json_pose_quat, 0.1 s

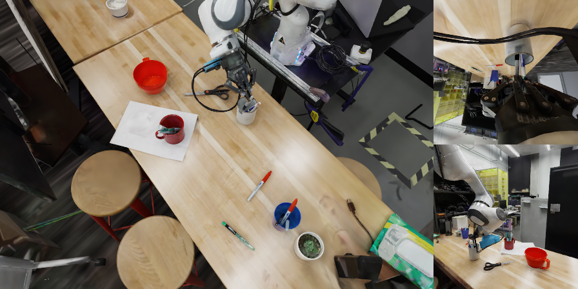R 404 152 149, 13 81 -58, -99 16 0, 10. Camera 886 531 962, -30 -34 -89, -75 66 0
{"arm": {"position": [0.404, 0.152, 0.149], "rotation": [0.351, -0.574, 0.677, 0.298], "gripper": 0.010}}

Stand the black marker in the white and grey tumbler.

{"arm": {"position": [0.410, 0.153, 0.119], "rotation": [0.344, -0.579, 0.677, 0.299], "gripper": 0.000}}
